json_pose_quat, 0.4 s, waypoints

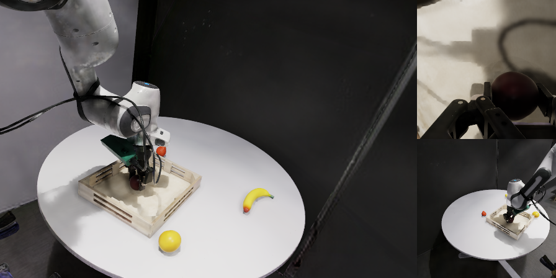R 626 26 32, 0 -2 -100, 7 100 -2, 55. Camera 138 -512 612, 76 47 -45, 61 -76 22
{"arm": {"position": [0.626, 0.026, 0.032], "rotation": [0.001, -0.037, -0.999, 0.011], "gripper": 0.055}}

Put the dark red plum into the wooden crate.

{"arm": {"position": [0.629, 0.026, 0.031], "rotation": [0.000, -0.029, -1.000, 0.001], "gripper": 0.015}}
